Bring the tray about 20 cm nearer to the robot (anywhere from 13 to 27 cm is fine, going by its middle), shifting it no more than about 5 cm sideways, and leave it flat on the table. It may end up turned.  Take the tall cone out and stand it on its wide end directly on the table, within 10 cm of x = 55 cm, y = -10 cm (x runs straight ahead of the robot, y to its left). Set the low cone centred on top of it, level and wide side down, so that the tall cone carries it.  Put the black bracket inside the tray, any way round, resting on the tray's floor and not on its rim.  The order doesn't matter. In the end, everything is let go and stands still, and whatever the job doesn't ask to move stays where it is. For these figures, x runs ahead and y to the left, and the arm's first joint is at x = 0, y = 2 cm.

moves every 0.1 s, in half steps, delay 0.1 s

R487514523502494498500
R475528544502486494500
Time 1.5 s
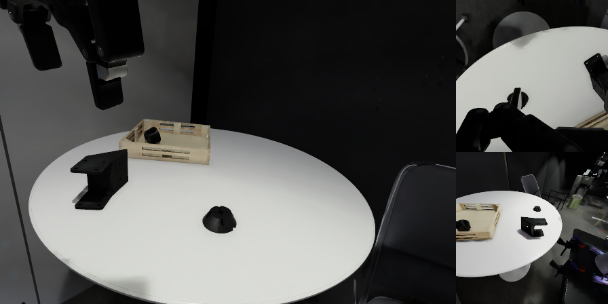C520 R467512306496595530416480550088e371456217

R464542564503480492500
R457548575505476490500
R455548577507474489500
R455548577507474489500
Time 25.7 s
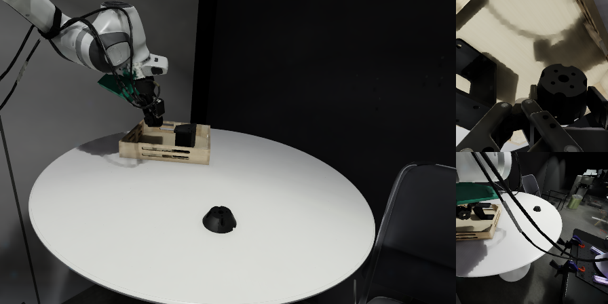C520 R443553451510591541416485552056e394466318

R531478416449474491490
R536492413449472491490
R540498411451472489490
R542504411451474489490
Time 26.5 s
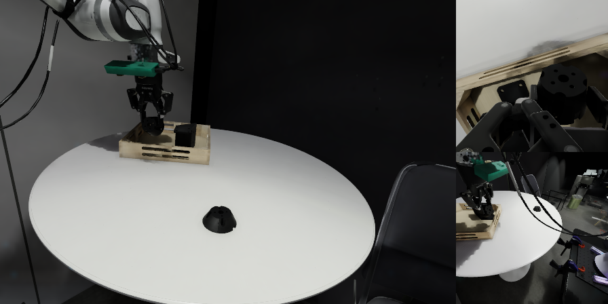C520 R450553425507600498403507524056e399465317

R551512420451474485490
R551510418451474485490
R553508418449474485490
R553504418449474485490
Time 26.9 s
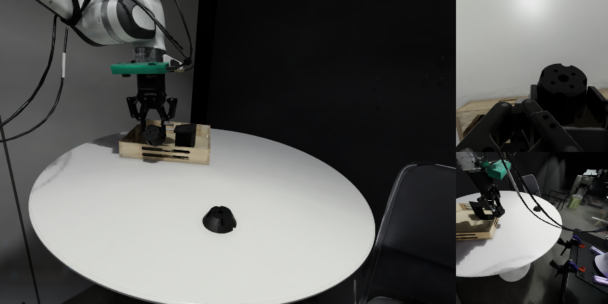C520 R454557413512597477401513506056e400468319

R553502418451474483490
R553502418451474483490
R553500418451474483490
R551498418451474483490
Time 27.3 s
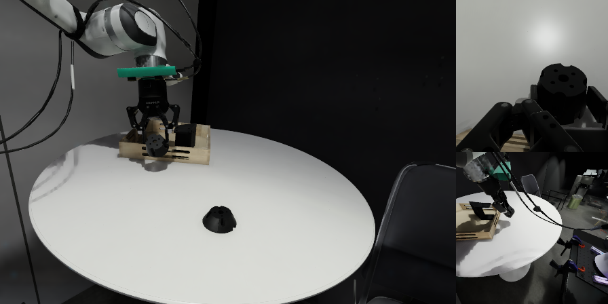C520 R460560401520589458402515486056e400471322

R549496419451474483490
R545496417451474481490
R544494413451472481490
R542494411451472481490
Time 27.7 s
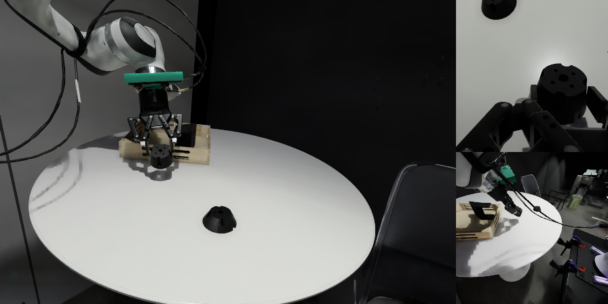C520 R466562390530576443406513467056e399473324

R542490409451472481490
R542488407451472481490
R544488407453472481490
R543494415457476483490
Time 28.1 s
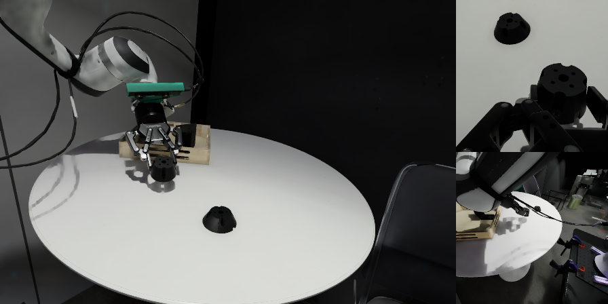C520 R470565378543560433414505450056e396474324

R537500425463478482490
R536500441471482484490
R530494462483486483490
R526494476489490485490
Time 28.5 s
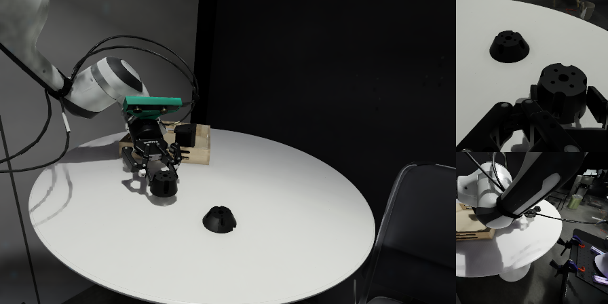C520 R473569368550548428419497442056e394474325

R525494486493492484490
R525494490495494486490
R526496492497494484490
R526494494497494484490
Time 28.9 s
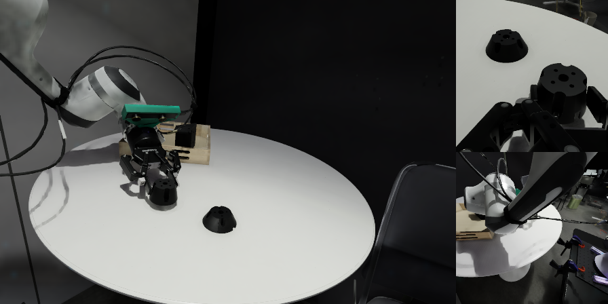C520 R473572366552545427420495440056e394475325

R524494494497494484490
R524494494497494484490
R522492497497496484490
R522486499499496484490
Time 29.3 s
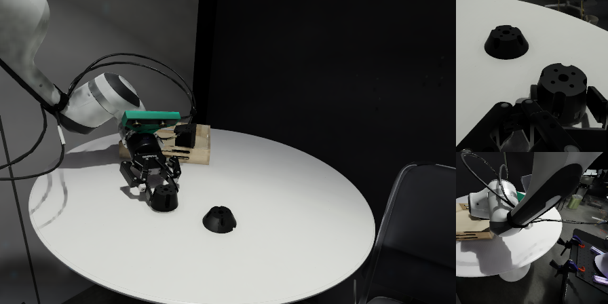C520 R474575364553543427421494439056e394476326

R520482501501496486490
R518482501501498486490
R518482501501498486490
R518482501501498486490
R518482501501498486490
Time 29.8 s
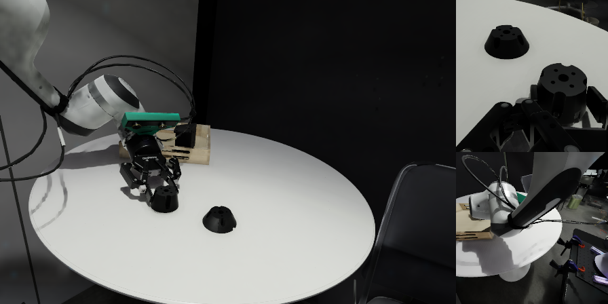C520 R474575364554543427422494438056e393476326

R516484501501498486490
R512486501503500488490
R506492502503500492490
R502496500
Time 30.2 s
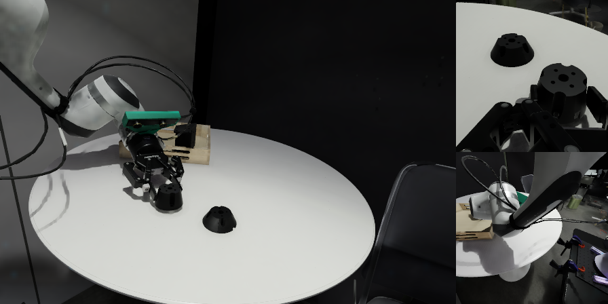C520 R477573364557540428422499438056e393476326

hold
hold
hold
hold
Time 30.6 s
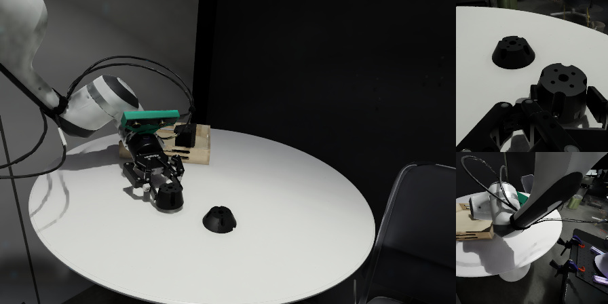C520 R477573364557540428422500438056e392476326

hold
R498504500
R498508500
R498512500
R498516500
R498518500
R498520500
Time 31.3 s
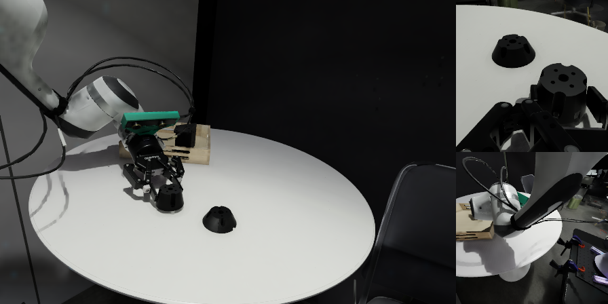C520 R477574364558540429422500437056e392477326

R498518500
R498514502
R496510502
R496508502
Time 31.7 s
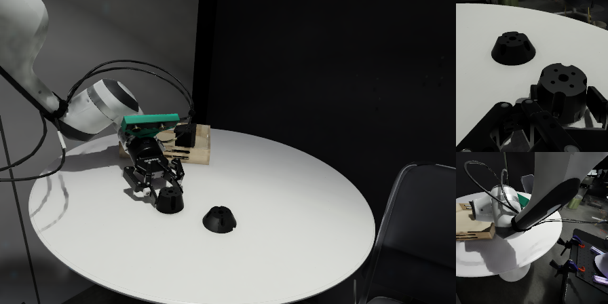C520 R477575364558540429422500437056e392477327

R496508502500502502532
R496508502500502502532
R496508502500502502532
R496508502500502502524
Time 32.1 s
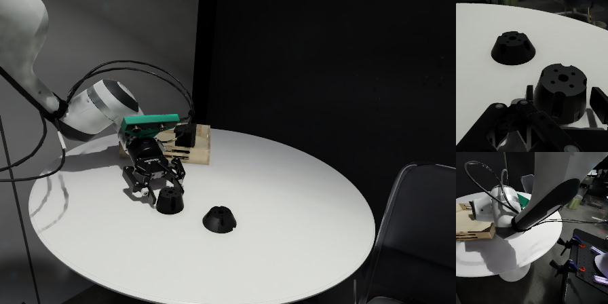C520 R477575364558540429422500437073e392477327

R498506502500502502515
R498504502500502502505
hold
hold
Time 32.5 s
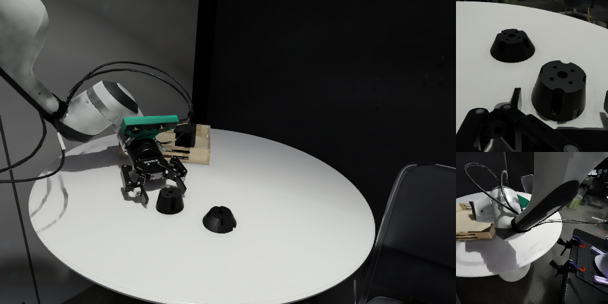C520 R477576364558540429422500437088e392478327

hold
hold
hold
hold
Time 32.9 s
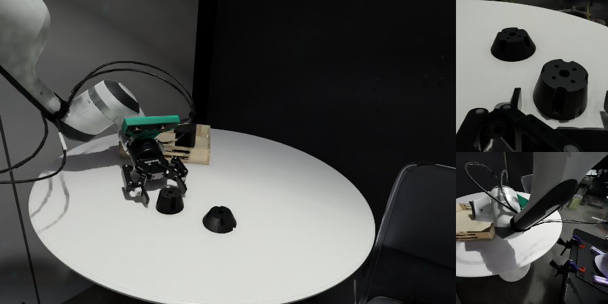C520 R477576365557540428422500438088e393477327

hold
R500472498506504502500
R500446498512506505500
R506428496525510510500
R511416489533514516500
R521430481541518521500
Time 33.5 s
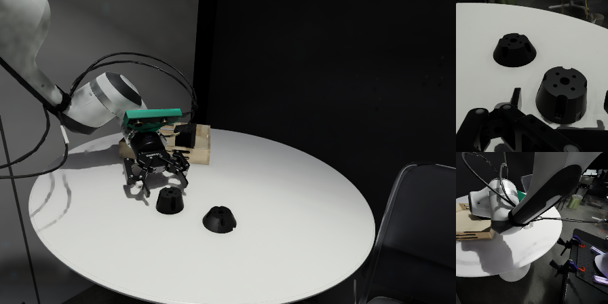C520 R478570366553547429419503441088e395473324

R526450472546518523500
R532478468548516525500
R534498466548514525500
R532512466546512525500
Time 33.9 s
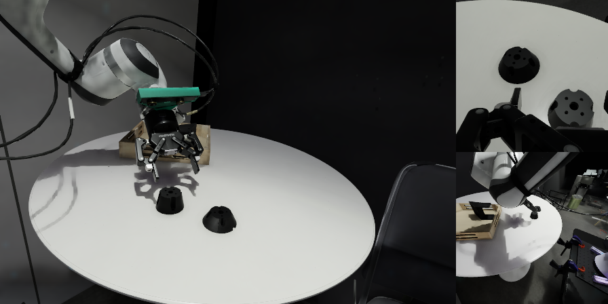C520 R484563364540566436412507453088e401464315

R532516468546512523500
R530518470548510523500
R530516470548510523500
R530514470548512523500
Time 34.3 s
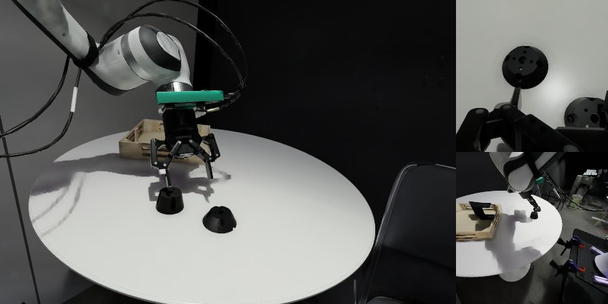C520 R491566361527582450408508463088e407459308

R528512470548512523500
R530512470549512521500
R530514472549510521500
R515508477535506514500
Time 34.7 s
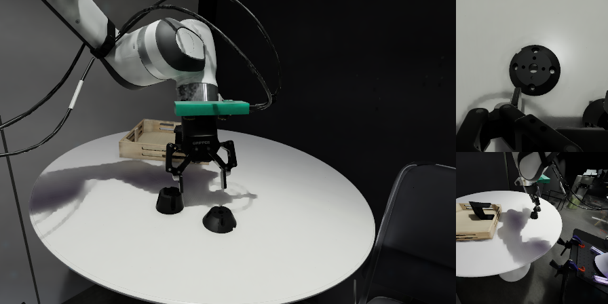C520 R497568358514594468404506474088e412455302

R513508477533504512500
R507508486531504512500
R507508488531504512500
R505506486523500509500
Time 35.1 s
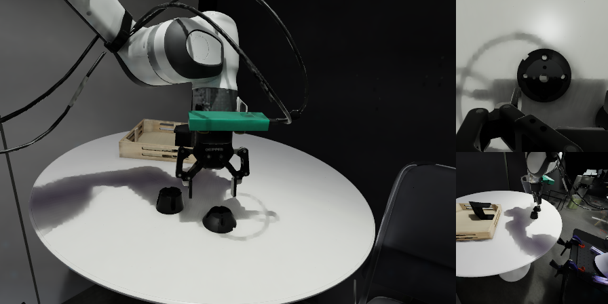C520 R501570357506598481402503481088e415453298

R503504486520498507500
R499504488520498505500
R501504490522500507500
R503502488522500507500
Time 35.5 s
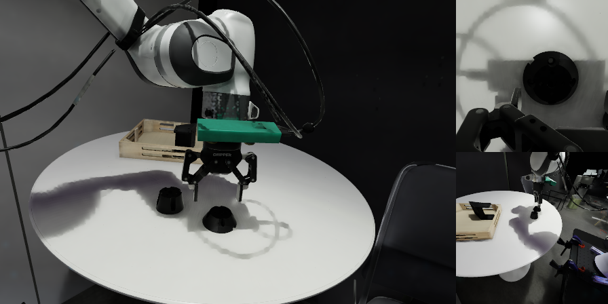C520 R503571356502599489401501484088e417453296

R505502486522500507500
R503500486518498503500
R497500488512498501500
R491500491508496499500
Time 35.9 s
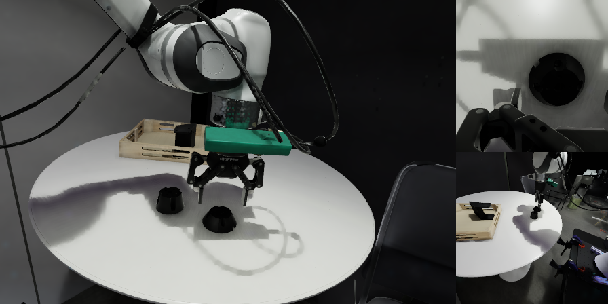C520 R506571355499600497401498487088e418453295

R488498493506494498500
R488498493506494498500
R489498491506494498500
R489498491504496500500
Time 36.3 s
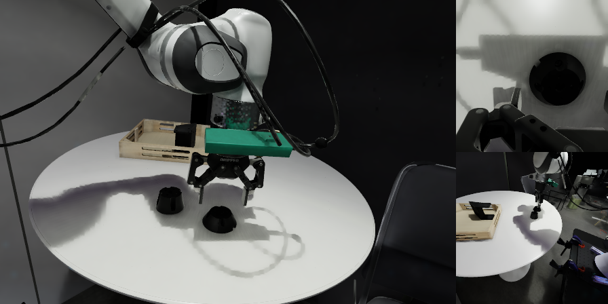C520 R505571355499600498401499486088e418452294

R491498493
R494500496
R498500498
hold
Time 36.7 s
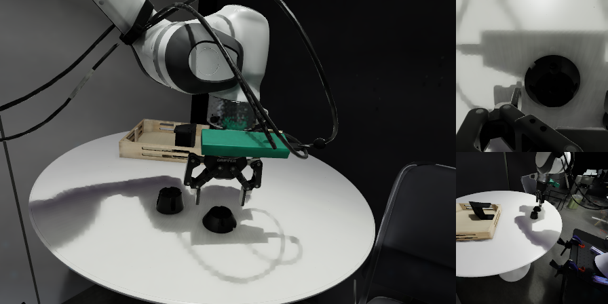C520 R504571354499600499401499485088e417451292

hold
R502502502
R502502502
R502502502
R504502502
R504502502
R504502502
R504502502
R504502502
R504502502
R504502502
R504502502
R504502502
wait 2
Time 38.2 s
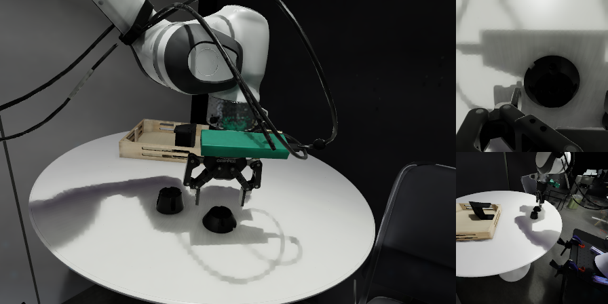C520 R504571354499600499401499485088e417451292

hold
hold
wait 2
R502524500
R504550502
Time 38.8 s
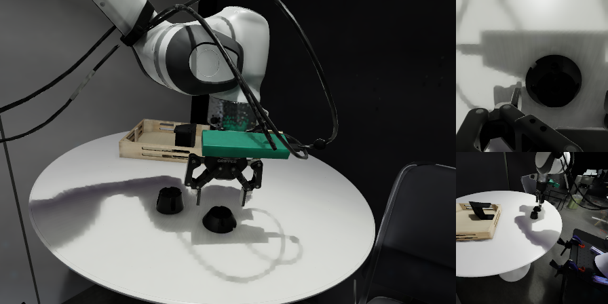C520 R504571354499600499401499485088e418452293

R506558502
R508560501
R506548502
R504534502
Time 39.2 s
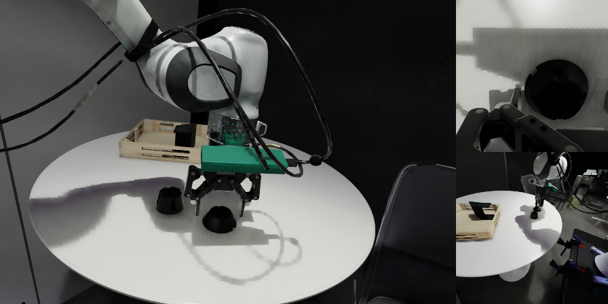C520 R505580354499600498401498486088e419454297

R504518504
R504508504
R504502504
R504500502
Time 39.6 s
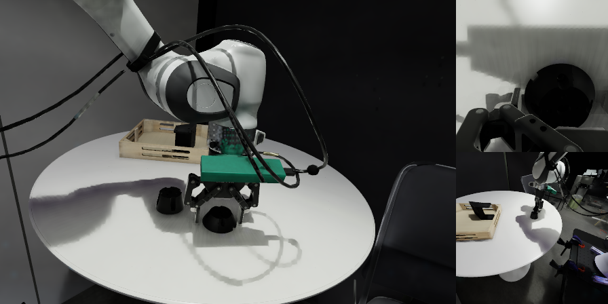C520 R505582354499600498401499486088e420456298

R502500502
hold
R500500500502498498460
R498498500502498498460
